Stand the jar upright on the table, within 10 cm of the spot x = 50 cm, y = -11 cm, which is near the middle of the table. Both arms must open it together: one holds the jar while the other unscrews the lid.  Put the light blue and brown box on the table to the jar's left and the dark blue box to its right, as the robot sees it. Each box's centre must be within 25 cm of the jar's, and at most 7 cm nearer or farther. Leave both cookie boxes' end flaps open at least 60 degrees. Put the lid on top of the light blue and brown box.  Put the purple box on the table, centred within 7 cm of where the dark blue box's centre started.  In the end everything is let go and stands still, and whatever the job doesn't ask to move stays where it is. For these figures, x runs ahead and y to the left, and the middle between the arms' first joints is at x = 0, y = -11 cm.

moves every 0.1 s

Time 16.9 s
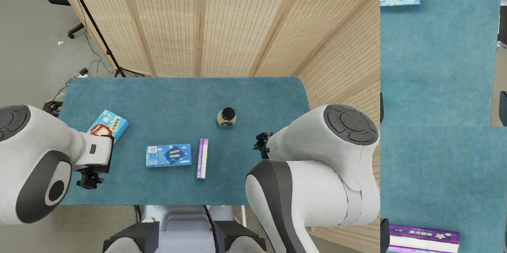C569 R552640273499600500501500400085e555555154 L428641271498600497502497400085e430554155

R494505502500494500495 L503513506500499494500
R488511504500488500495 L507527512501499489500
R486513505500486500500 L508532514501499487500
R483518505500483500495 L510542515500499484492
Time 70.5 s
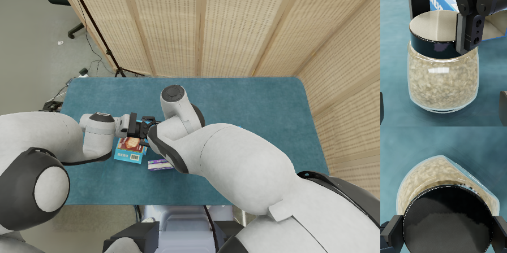C569 R485693319500600500423500436062e532563234 L467696319591542501502499400085e420572249

L525515500
L530520498
L530522497
L528521498
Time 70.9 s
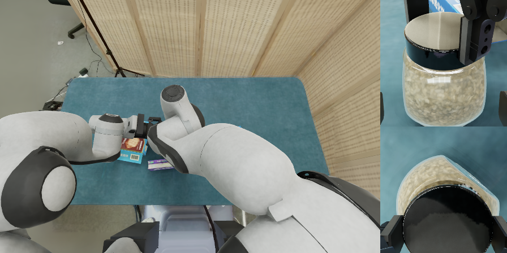C569 R485693319500600500423500436062e532563234 L474699319591542501502499400085e422574250

L526518499
L524516501
L521512502
L517509502
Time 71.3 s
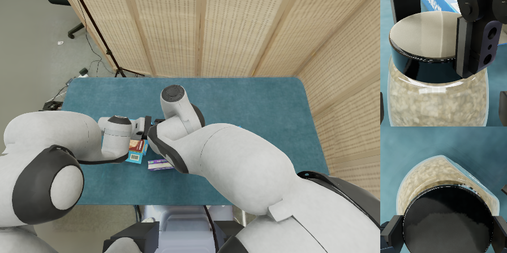C569 R485693319500600500423500436062e532563234 L480702318591542501502499400085e424575252

L512507503
L508506504
L505506504
L504506503
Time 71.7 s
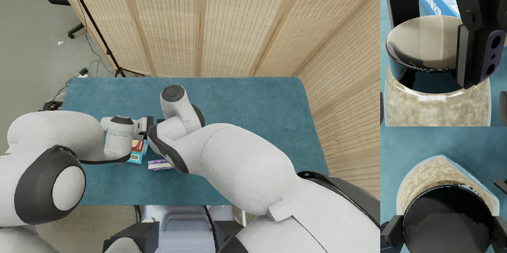C569 R485693319500600500423500436062e532563234 L483702318591542501502499400085e424576252

L504507503
L504507503
L504506503
L503505502
L502503501500501500460
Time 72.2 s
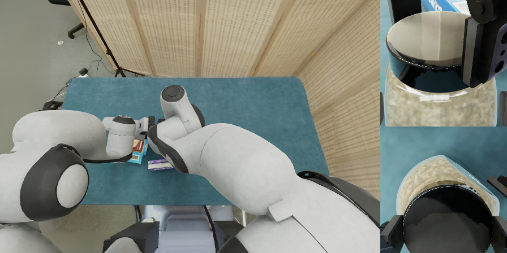C569 R485693319500600500423500436062e532563234 L484704318591542501501499400085e425577253

L501501501501501500460
L500499500501501500460
L499499500500500500460
R500502499 L499499499500500500460
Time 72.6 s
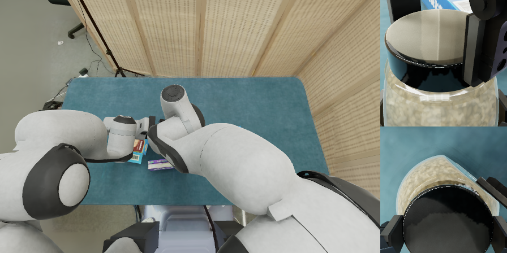C569 R485693319500600500423500436062e532563234 L484704319591542501501499400070e425577254

R500502499 L499499499500500500460
R500502499500485500490 L499499499500500500460
R500502499500471500490
R500502499500459500490
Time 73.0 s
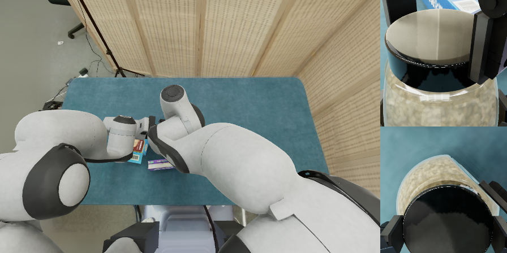C569 R485693319500600500433500425062e532563234 L484704319591542501501499400070e425577254

R500502499500453500490
R500502499500451500490
R501502499500449500490
R501502499500449500490
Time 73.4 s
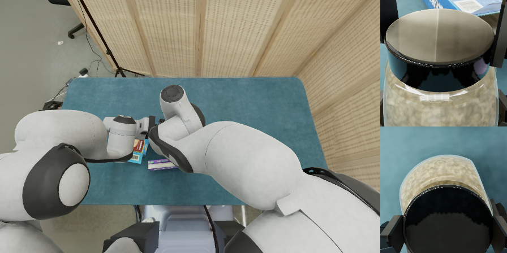C569 R485693319500600500475500403062e534563235 L484704319591542501501499400070e425577254

R501502499500449500490
R501502499500449500490
R502502499500449500490 L500499498
R502502499499449500490 L500499498
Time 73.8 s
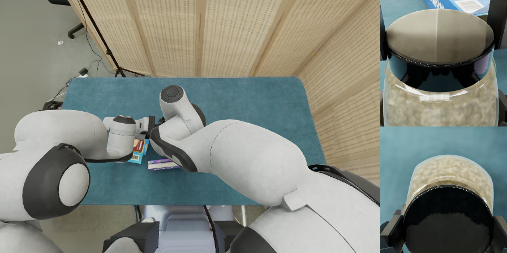C569 R485693319500600500524500403062e536563236 L484704319591542501502499400070e425577254

R502502499499449500490 L500499498
R502502500499449500490 L501499498
R502502500500448500490 L501499498
R502502500500463500490 L501499498
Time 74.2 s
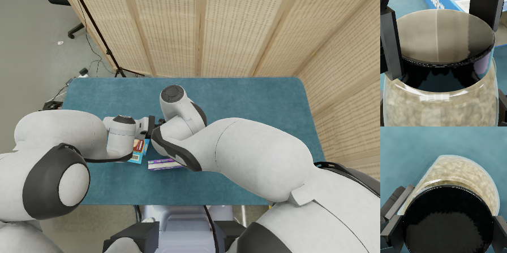C569 R485693319500600500563500422062e538564237 L484704319591542501502499400070e425577254

R502502500500477500490 L501499498
R502500500500488500490 L501499498
R502498500500492500490 L501499498
R502494500500494500490 L501499497
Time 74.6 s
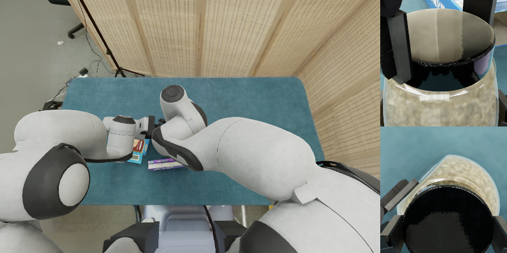C569 R485693319499600500574500433062e539564238 L484704319591542501502499400070e425577254

R502490500500495499490 L501499497
R502489500500495499490 L501499497
R502486500500495499490 L501499497
R502483500500496499490 L501499497
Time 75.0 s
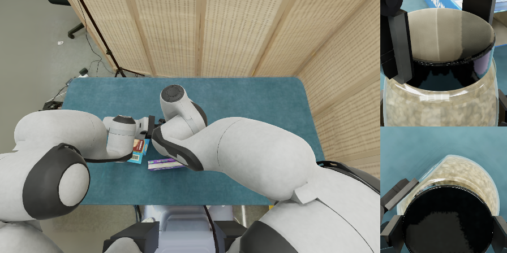C569 R485693319499600500575500434062e539564238 L484704319591542501502499400070e425577254

R502480500500496499490 L501499497
R502478500500497500490 L501499497
R502476501500497500490 L501499498
R502477501 L501499498
